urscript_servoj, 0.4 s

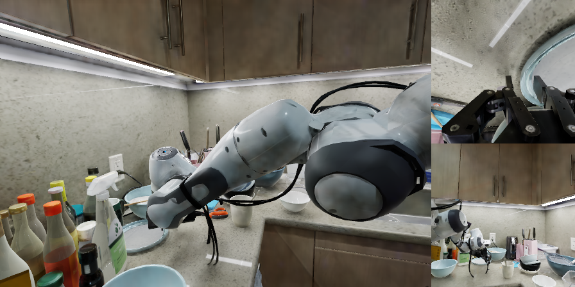R joints 28 70 -22 -55 3 145 43, 855 199 176, 45 -15 -88, 34 94 1, 35. Camera 172 470 585, 79 -59 -16, -60 -80 -4
servoj([0.4919, 1.2144, -0.3859, -0.9542, 0.0567, 2.5299, 0.7508])
rq_move(155)

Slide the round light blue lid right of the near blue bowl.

servoj([0.4713, 1.2432, -0.3842, -0.8490, 0.0543, 2.4438, 0.7473])
rq_move(156)
